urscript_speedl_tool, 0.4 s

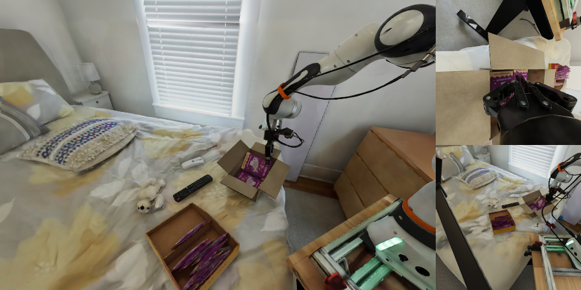R 276 525 627, -12 80 -59, -45 -57 -68, 9. Camera 624, 2 56 83, 100 -4 0

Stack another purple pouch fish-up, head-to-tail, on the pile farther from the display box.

speedl(in_tool([0.001, 0.000, 0.001, -0.01, -0.01, 0.01]), a=5)
rq_move(174)
